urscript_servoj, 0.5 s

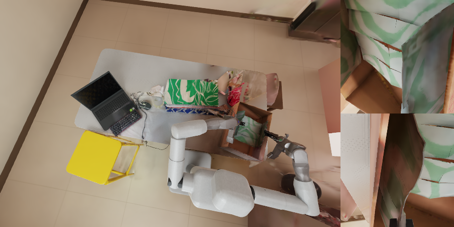R joints 110 94 -93 -114 -34 -63 57, 414 -404 235, 54 4 -84, 7 99 10, 9. L joints -117 5 113 -80 -1 -19 -29, 449 -206 243, 25 -62 -74, 26 78 -56, 9. Camera 149 284 1251, 27 5 -96, 16 -99 0
servoj([1.9170, 1.6454, -1.6252, -1.9814, -0.5933, -1.0909, 0.9880]) # right
rq_move(223) # right
servoj([-2.0351, 0.0814, 1.9672, -1.4040, -0.0138, -0.3303, -0.5051]) # left
rq_move(223) # left

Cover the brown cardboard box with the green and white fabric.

servoj([1.9168, 1.6439, -1.6265, -1.9784, -0.6010, -1.0996, 0.9772]) # right
rq_move(153) # right
servoj([-2.0343, 0.0794, 1.9665, -1.3971, -0.0123, -0.3432, -0.5083]) # left
rq_move(154) # left
